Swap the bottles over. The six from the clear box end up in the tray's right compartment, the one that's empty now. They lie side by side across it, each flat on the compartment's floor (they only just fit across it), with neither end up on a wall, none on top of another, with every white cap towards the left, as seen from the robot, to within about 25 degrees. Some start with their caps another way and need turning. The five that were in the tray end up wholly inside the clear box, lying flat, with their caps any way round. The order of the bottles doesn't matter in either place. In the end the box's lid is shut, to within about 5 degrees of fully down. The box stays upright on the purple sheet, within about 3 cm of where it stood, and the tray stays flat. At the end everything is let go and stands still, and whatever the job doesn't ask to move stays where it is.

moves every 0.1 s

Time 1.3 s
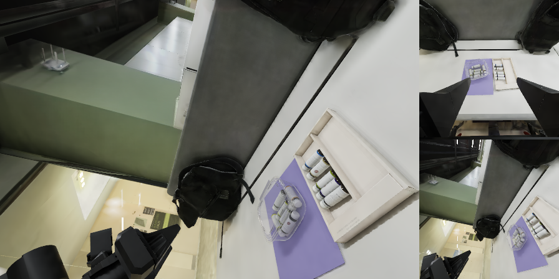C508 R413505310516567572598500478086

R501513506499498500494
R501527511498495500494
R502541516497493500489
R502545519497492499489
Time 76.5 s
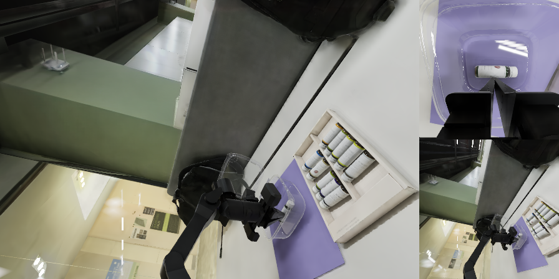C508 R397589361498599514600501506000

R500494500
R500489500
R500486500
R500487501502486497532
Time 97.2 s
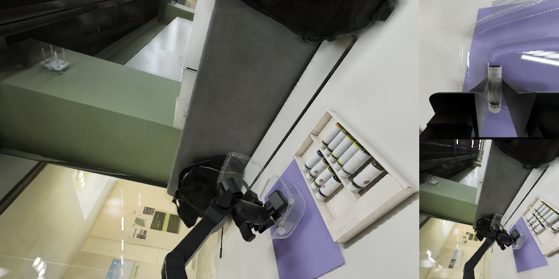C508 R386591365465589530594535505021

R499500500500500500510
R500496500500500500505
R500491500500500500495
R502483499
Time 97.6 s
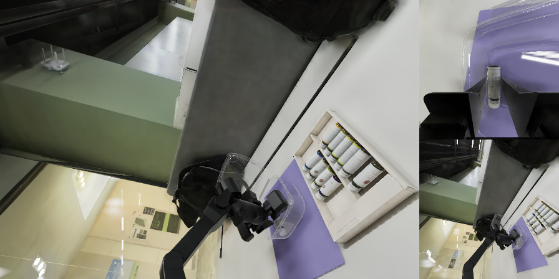C508 R386589365465589530594535505027

R504478499
R505471499
R506467499
R522472493504489494500
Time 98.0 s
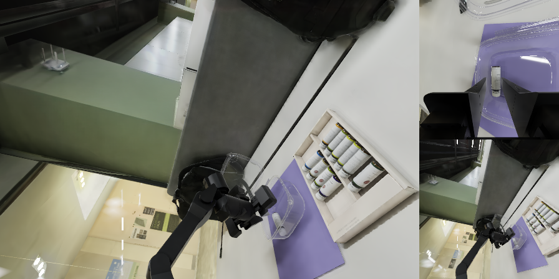C508 R388577365465589530594534507027

R539479487507478488500
R556489481510467483500
R561494477511463481500
R565500475512458479500
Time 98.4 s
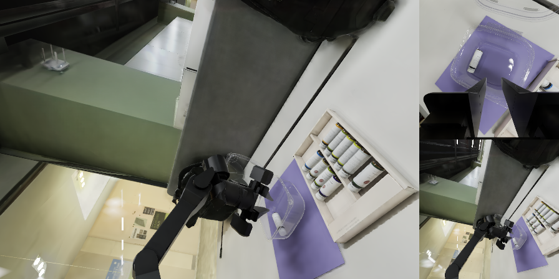C508 R408572357472592528585510552027

R568505475512457478500
R567511476512457478500
R565517477511457478500
R553518481508463481500
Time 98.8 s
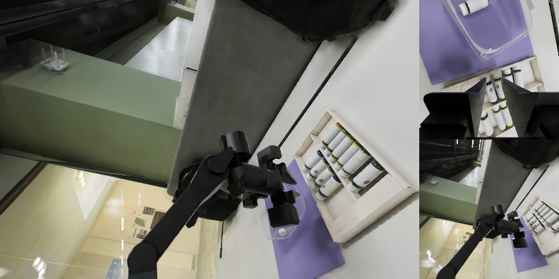C508 R433577345481594529539480590027

R544518485506470484500
R525513491504483491500
R512507496502492495500
R502502498
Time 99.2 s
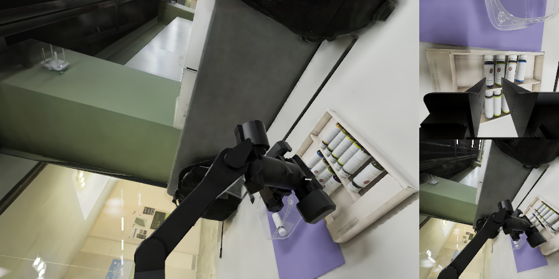C508 R441582341485594530516473595027

hold
hold
hold
hold
R499502499500500501505
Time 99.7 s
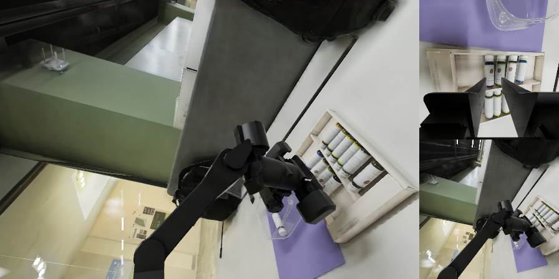C508 R441582341485594529515473595027

R497504497499500501505
R495511499
R494518502
R495522503
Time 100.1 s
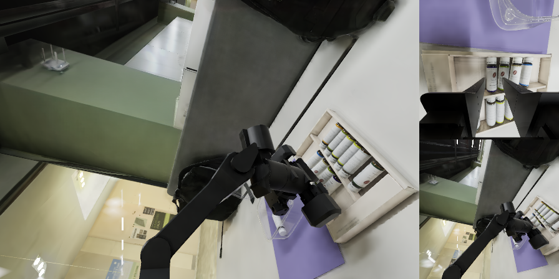C508 R440585341484594529515473595031

R496522503
R498516502
R499511501
R500505500
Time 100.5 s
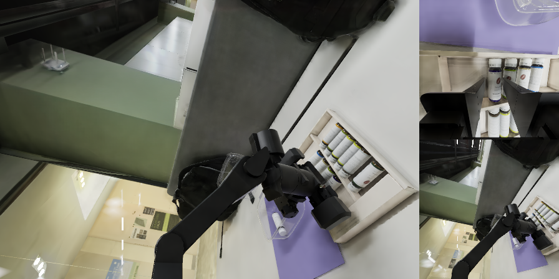C508 R439592342484594529515473595031

R500502500
R500501500500500500494
R500501500500500500494
R499501500500500500489
